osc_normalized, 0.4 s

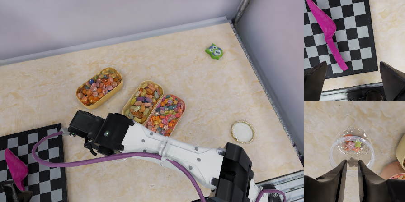R 278 86 93, 17 26 -95, 82 -57 -1, 18. L 200 349 197, 62 -11 -78, -16 -99 1, 85. Camera 152 0 740, 36 -10 -93, -24 -97 1

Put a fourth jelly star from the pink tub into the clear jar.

[-0.003, 0.000, -0.005, 0.000, 0.000, 0.000, 0.88, 0.000, 0.000, 0.000, 0.000, 0.000, 0.000, -1.00]
